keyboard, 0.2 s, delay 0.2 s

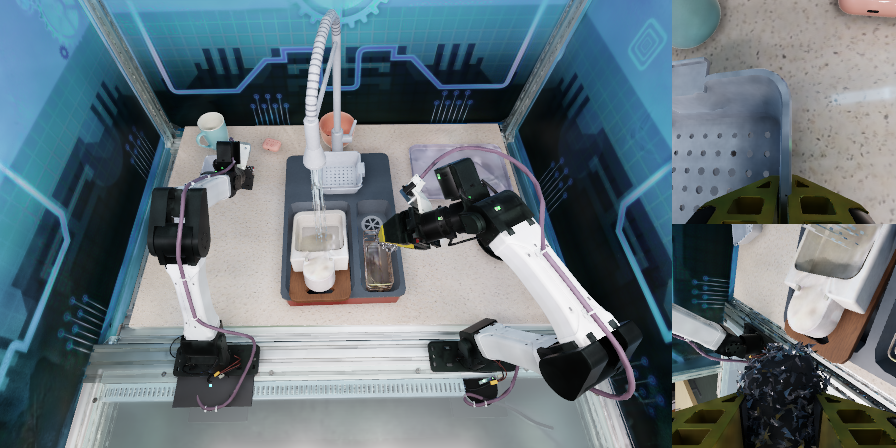R 99 665 353, -79 61 5, 61 76 21, 31. L -301 887 697, -10 72 68, 98 20 -6, 3. Camera 940, -1 86 50, 100 1 0

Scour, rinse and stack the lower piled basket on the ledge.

R> x30 L> d24 r20 s11 i3 q3 l7 x3
